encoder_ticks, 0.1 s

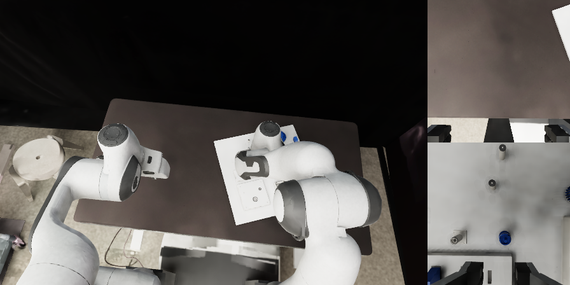R joints 4 27 6 -130 -7 156 41, 523 -153 59, 0 0 -100, 33 -95 0, 26. L joints -1 -38 1 -159 0 121 46, 332 253 310, 1 0 -100, -1 -100 0, 78. Camera 40 1 1189, 44 3 -90, 10 -100 1
2091,2356,2116,573,1969,3825,2519,26,2042,1610,2059,240,2053,3426,2567,78

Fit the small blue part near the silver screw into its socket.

2085,2365,2118,582,1971,3824,2511,27,2042,1610,2059,240,2053,3426,2567,78
